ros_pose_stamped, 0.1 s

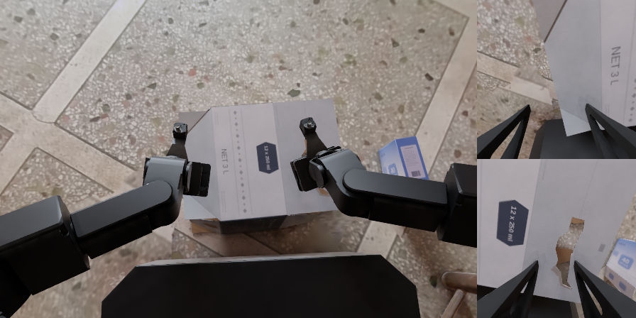R 380 -133 191, 21 5 -98, 29 -96 2, 56. L 371 158 192, 14 -1 -99, -15 -99 -2, 86. Camera 226 64 950, 23 -5 -97, -5 -100 4
right_pose: {position: {x: 0.3801, y: -0.1328, z: 0.1911}, orientation: {x: -0.983, y: -0.145, z: -0.110, w: 0.007}}
right_gripper: {position: 0.0558}
left_pose: {position: {x: 0.3708, y: 0.1577, z: 0.1922}, orientation: {x: -0.995, y: 0.077, z: -0.068, w: 0.003}}
left_gripper: {position: 0.0861}

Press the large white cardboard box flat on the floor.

right_pose: {position: {x: 0.3930, y: -0.1597, z: 0.2138}, orientation: {x: -0.980, y: -0.148, z: -0.130, w: 0.016}}
right_gripper: {position: 0.0565}
left_pose: {position: {x: 0.3524, y: 0.1114, z: 0.1941}, orientation: {x: -0.987, y: 0.134, z: -0.083, w: -0.015}}
left_gripper: {position: 0.0792}
